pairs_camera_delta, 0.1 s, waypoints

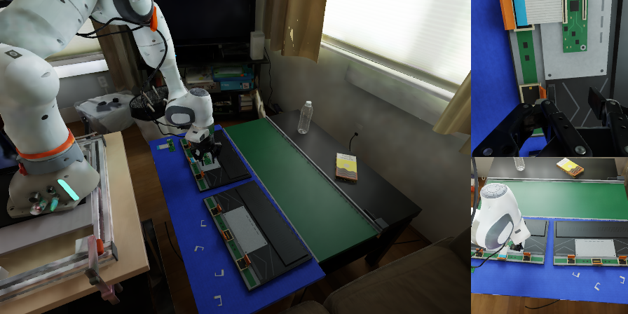R -127 23 1138, 2 76 65, 96 -20 21, 46. Camera 856, 0 -75 -66

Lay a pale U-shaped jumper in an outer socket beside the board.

position x=-10 y=+11 z=-31 rotation rx=+0.4 ry=-1.6 rz=-0.1 grip=-1
